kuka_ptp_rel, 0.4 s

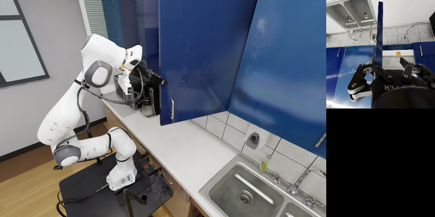R joints 1 -71 -15 -113 -16 101 -9, 182 -196 991, 80 -20 -56, 22 98 -3, 87. Camera -245 -722 1275, 53 65 -54, 77 -63 0

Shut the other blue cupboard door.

PTP_REL {A1 0.53, A2 0.16, A3 3.76, A4 -2.27, A5 2.79, A6 1.69, A7 2.44}
GRIP(87.6)
